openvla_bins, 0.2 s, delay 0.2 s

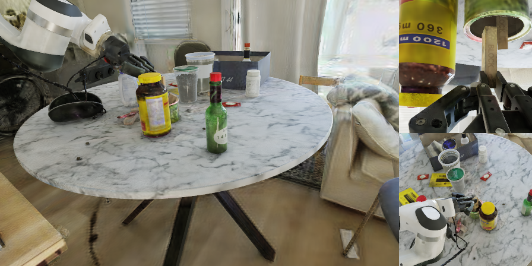R -120 -156 666, 85 53 6, 21 -43 88, 15. Camera 280, -5 -89 -44

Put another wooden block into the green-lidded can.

128 131 129 128 128 127 0
